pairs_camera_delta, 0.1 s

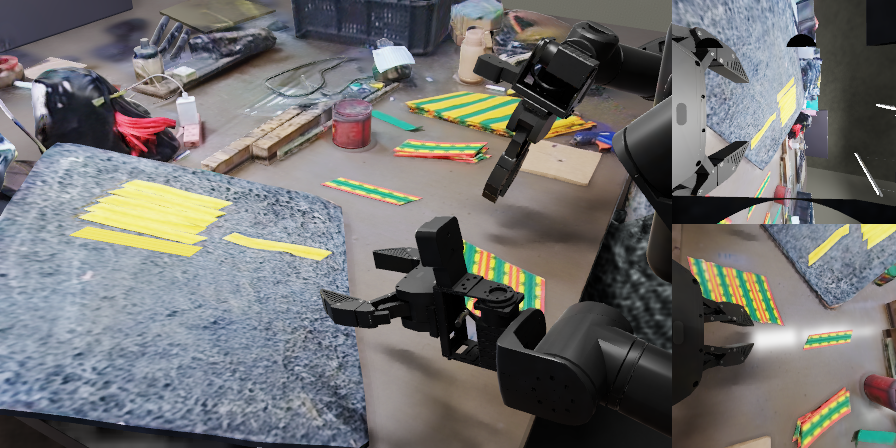R 282 -58 1173, -30 79 54, 55 -33 77, 35. L 7 71 901, -74 -11 66, 64 -41 65, 108. Camera 701, 0 -83 -56

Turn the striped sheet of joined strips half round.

R: position x=+1 y=+26 z=-13 rotation rx=+0.2 ry=+4.2 rz=-3.6 grip=-1
